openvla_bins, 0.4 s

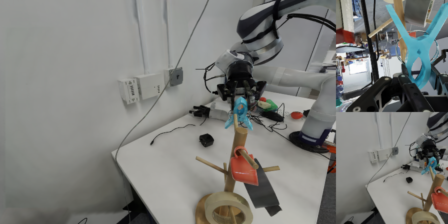R 201 -19 379, -31 72 -62, 90 1 -43, 34. Camera 517, -6 -89 -45

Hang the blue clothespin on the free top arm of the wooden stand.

121 128 121 128 114 129 0
